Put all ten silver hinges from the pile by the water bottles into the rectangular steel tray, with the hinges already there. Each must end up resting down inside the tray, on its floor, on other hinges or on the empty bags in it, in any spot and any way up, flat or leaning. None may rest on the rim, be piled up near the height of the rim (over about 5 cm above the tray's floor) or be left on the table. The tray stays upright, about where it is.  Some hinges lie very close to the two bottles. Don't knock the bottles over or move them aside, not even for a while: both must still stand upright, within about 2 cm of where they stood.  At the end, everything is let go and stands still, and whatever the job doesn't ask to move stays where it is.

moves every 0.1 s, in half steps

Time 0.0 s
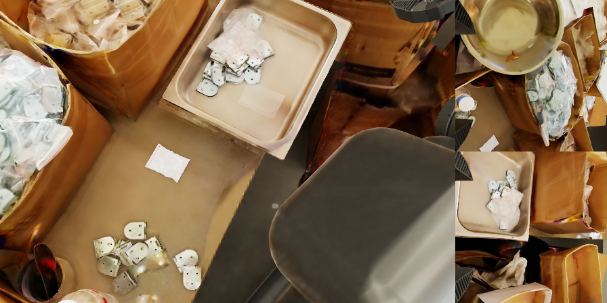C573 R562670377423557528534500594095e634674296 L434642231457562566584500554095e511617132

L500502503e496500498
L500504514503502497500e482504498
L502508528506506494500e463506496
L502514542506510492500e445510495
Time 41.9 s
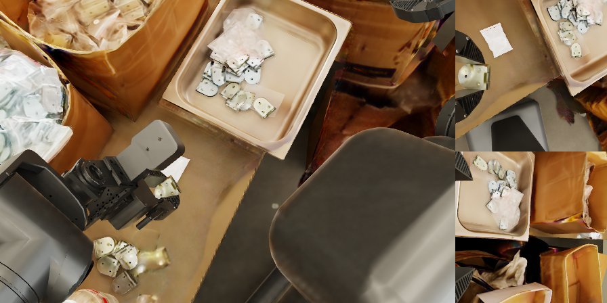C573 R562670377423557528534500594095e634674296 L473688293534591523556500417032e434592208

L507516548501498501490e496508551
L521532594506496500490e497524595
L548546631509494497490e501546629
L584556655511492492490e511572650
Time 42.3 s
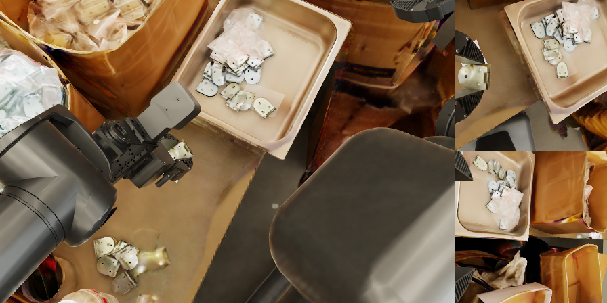C573 R562670377423557528534500594095e634674296 L479695314533590530559505420032e435598226

L624556661513492485490e525592653
L650552650512490478490e541604641
L656538625509490475490e548602617
L635524592506490477490e548586584
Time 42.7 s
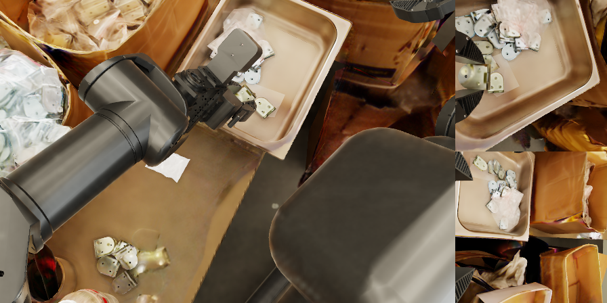C573 R562670377423557528534500594095e634674296 L508704342543582539565502424032e442616252

L589512556505492485490e534556550
L536504523502496493490e515524519
L507500507
hold
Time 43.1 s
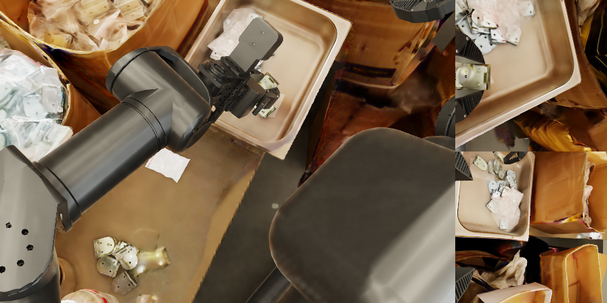C573 R562670377423557528534500594095e634674296 L515705347545579541567500426032e445622257

hold
hold
L503528500
L501558501
L501578499
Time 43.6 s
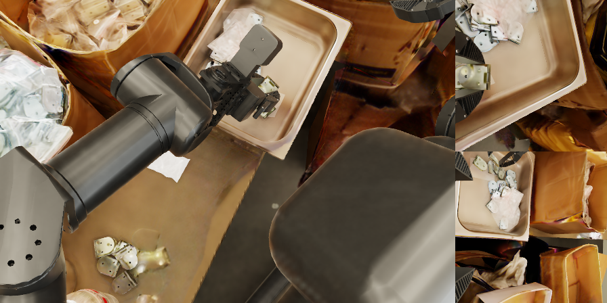C573 R562670377423557528534500594095e634674296 L516712347546579542567500426032e446626258

L500580497
L500556497e503554497
L499534496e499546493
L503510500500500497521
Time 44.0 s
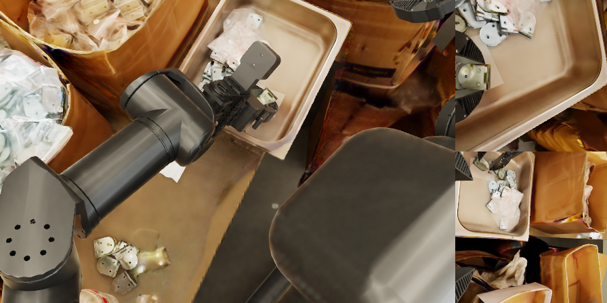C573 R562670377423557528534500594095e634674296 L516721347546579541567500426033e447634258

L500504503501500499521
L490456493497502506518
L483410480490502513508
L472384468487506521500e496408498
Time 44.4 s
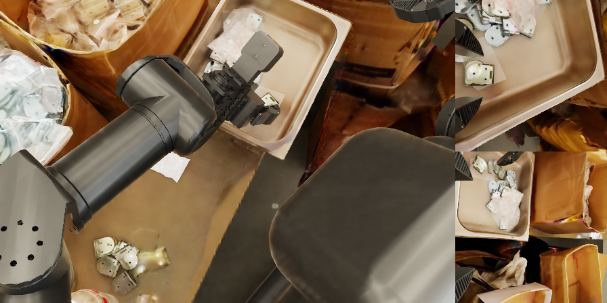C573 R562670377423557528534500594095e634674296 L514711343541584535566499425051e446626258

L461394451482508528500e504404499
L457400441480506531500
L456400440481506532500
L475440466490506518500
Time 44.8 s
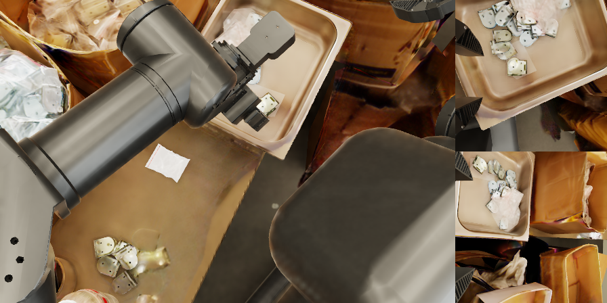C573 R562670377423557528534500594095e634674296 L506693331526594521563500423051e449608258

L490478496500502506500
hold
hold
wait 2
L478510491498500504500e493498493
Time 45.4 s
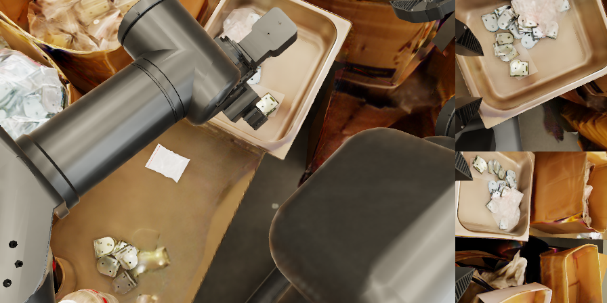C573 R562670377423557528534500594095e634674296 L505692331524595521563501422051e448606256

L421534467497500514500e475494471
L356560433494500525500e453490440
L313580388488498531500e440490411
L311586346484500529500e436492390
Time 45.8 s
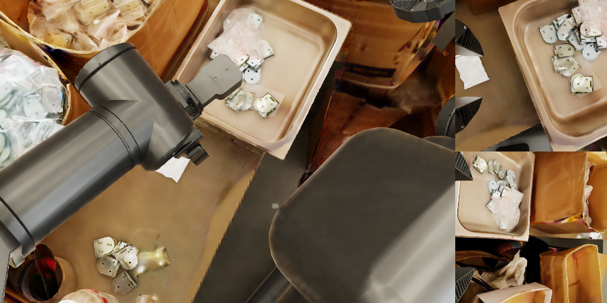C573 R562670377423557528534500594095e634674296 L475704314507599516562508422051e440605243

L336584314480502522500e439496376
L380576302479504512500e450502373
L429562316482504504500e464506382
L471544354484504498500e479508406
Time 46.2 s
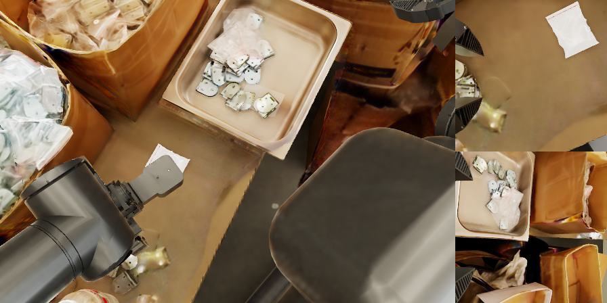C573 R562670377423557528534500594095e634674296 L453719278499600503560503420051e430605220

L495526411492502497500e490506443
L501510466e498502477
L499500493
hold
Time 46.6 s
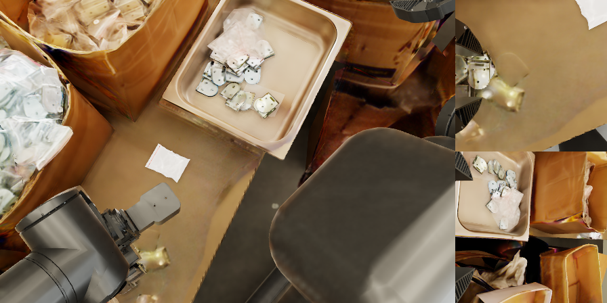C573 R562670377423557528534500594095e634674296 L453721270500600500559500419051e429606214

hold
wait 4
L499504501
L499510501
L499512501
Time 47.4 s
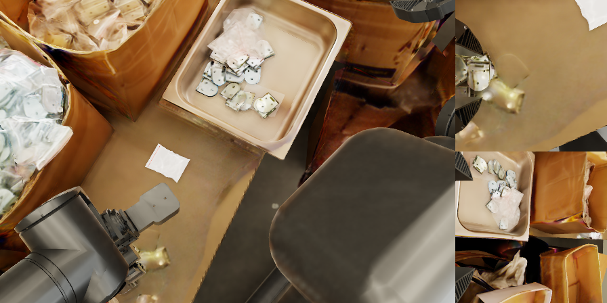C573 R562670377423557528534500594095e634674296 L452722270500600501559500419051e429606214

L499512501
L499512501
L500514500
L500514500
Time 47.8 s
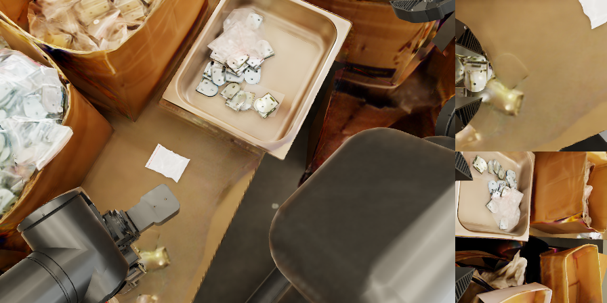C573 R562670377423557528534500594095e634674296 L452724270500600501559500419051e429607215

L500510500
L500510500
L499510501
L500510500
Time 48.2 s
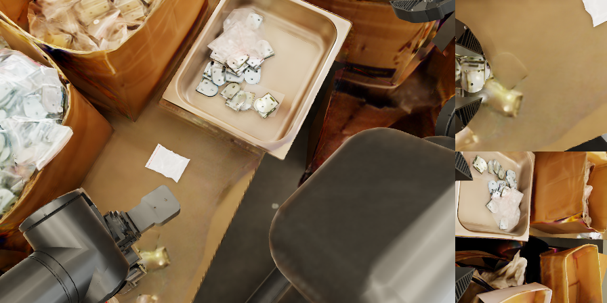C573 R562670377423557528534500594095e634674296 L452725270500600500559500419051e428608216

L500510500
L500508500
hold
hold
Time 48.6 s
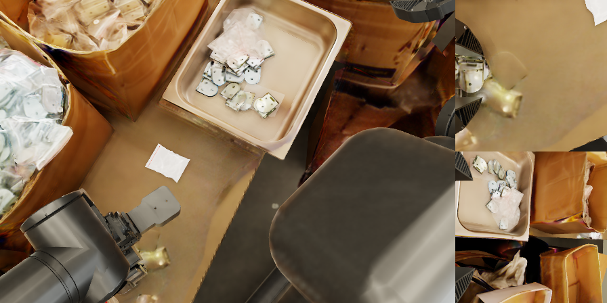C573 R562670377423557528534500594095e634674296 L452726270500600500559500419051e428609216

hold
L499500501499500501479
L500500500499500501479
L501500501500500500483
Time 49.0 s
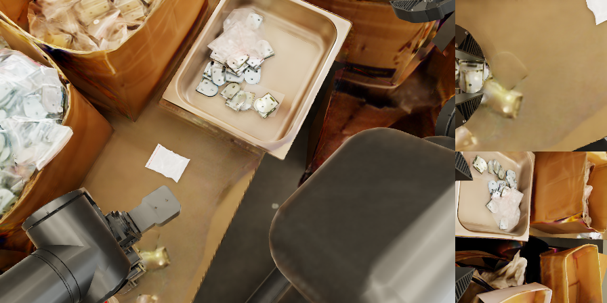C573 R562670377423557528534500594095e634674296 L452727270500600500559500419042e429608216

L501500501500500500489
L501500501500500500489
L500500500500500500489
L500456500
L500412500
L508388528512500489490
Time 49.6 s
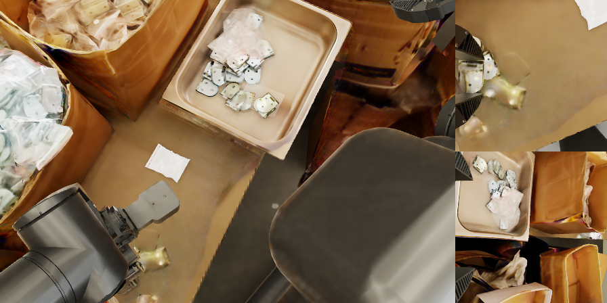C573 R562670377423557528534500594095e634674296 L453716270503600500559498419042e430604212

L522388546520500475490
L531396561526500472490
L537402570526500472490
L542406573525498471490
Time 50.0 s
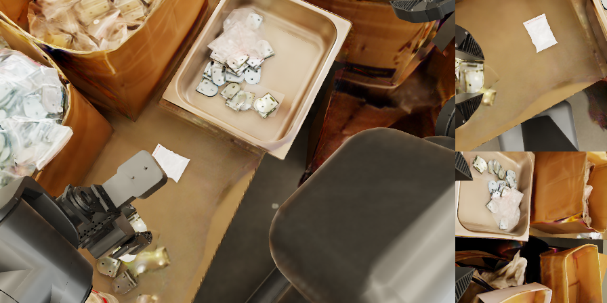C573 R562670377423557528534500594095e634674296 L461696282524596515559499419042e431599200

L539406573525498471490
L522442543515500483490
L501480516504500496490
hold
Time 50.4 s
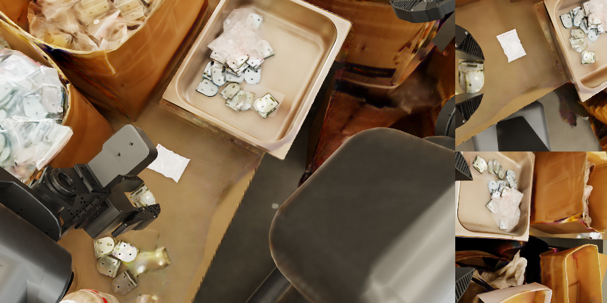C573 R562670377423557528534500594095e634674296 L465686289533592523559499419042e431599198

hold
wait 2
L503502511503498500490e498500507
L503510541506494500490e496502534
L511524578507490499490e493508573
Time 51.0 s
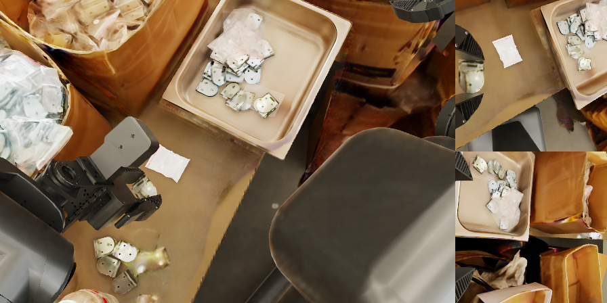C573 R562670377423557528534500594095e634674296 L466688296532591527562502421042e431600204

L526536614509488497490e495520607
L547548638511486495490e500536630
L572554653513482490490e511552642
L596558655513480488490e524568643
